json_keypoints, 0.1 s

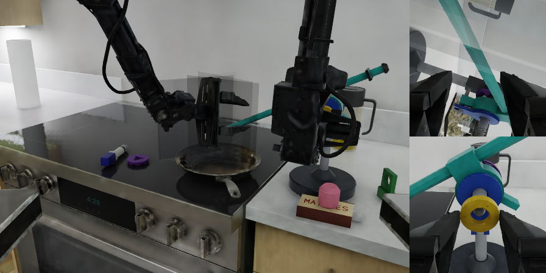R 396 -225 201, 90 -44 1, -44 -90 0, 36. L 499 -82 172, 56 -80 -21, 31 -3 95, 45. Camera -290 7 397, 94 0 -33, 0 -100 0
{"right": {"points": [288.4, -172.6, 199.8, 408.5, -200.0, 201.1, 383.8, -250.6, 201.0]}, "left": {"points": [431.5, 13.8, 196.7, 509.0, -83.3, 202.5, 488.7, -81.3, 140.6]}}

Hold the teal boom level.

{"right": {"points": [292.1, -173.5, 199.4, 409.3, -207.1, 200.4, 390.6, -245.4, 200.3]}, "left": {"points": [431.4, 13.7, 196.7, 509.3, -83.3, 202.9, 488.5, -81.3, 139.8]}}
